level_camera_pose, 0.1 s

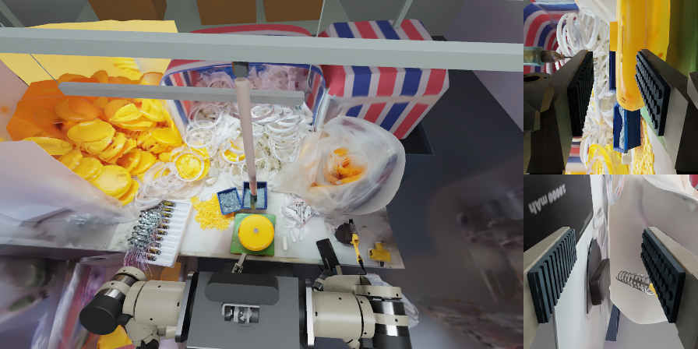R 360 1165 115, -7 13 99, 0 -99 13, 39. L -94 1159 175, 41 -2 91, 1 100 1, 26. Camera 1219, 0 88 48, 100 0 0
R590791279493513599500401513039 L477790294541498591501600501026

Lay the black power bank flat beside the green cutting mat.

R594795270477506597500400507040 L477790294541499591501600501025
